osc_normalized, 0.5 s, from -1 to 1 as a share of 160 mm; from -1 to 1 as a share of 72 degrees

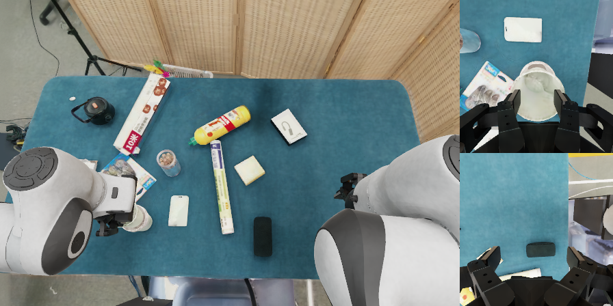R 328 -255 308, -1 1 -100, -100 2 1, 85. L 325 245 193, -1 0 -100, -100 -9 1, 44. Camera 232 -36 865, 37 3 -93, 8 -100 0

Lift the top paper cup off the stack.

[0.000, 0.000, 0.000, 0.000, 0.000, 0.000, -0.98, 0.172, -0.563, 0.328, -0.128, -0.012, 0.000, -0.05]
